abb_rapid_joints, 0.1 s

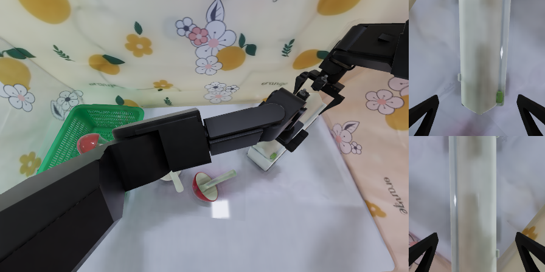R joints -76 31 111 -43 39 49 -67, 623 -317 139, -26 29 -92, 74 68 1, 99. L joints 46 8 -77 76 40 30 -79, 501 -178 145, 19 -19 -96, -73 -69 0, 99. Torso joints 37. Base. Camera 220 24 610, 51 1 -86, 0 -100 -1
T_ROB_R: MoveAbsJ [-76.0,30.7,110.8,-43.3,38.9,49.1,-66.8], vmax, fine, tool0;
T_ROB_R: g_MoveTo 99.1;
T_ROB_L: MoveAbsJ [45.8,8.1,-77.3,75.8,40.0,30.2,-79.5], vmax, fine, tool0;
T_ROB_L: g_MoveTo 98.8;
Set_torso [36.9];
Set_base [0.0,0.0,0.0];

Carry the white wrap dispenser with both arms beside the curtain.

T_ROB_R: MoveAbsJ [-76.1,30.9,111.0,-43.3,39.0,49.1,-66.8], vmax, fine, tool0;
T_ROB_R: g_MoveTo 99.9;
T_ROB_L: MoveAbsJ [45.6,8.1,-77.4,75.8,40.0,30.2,-79.5], vmax, fine, tool0;
T_ROB_L: g_MoveTo 99.6;
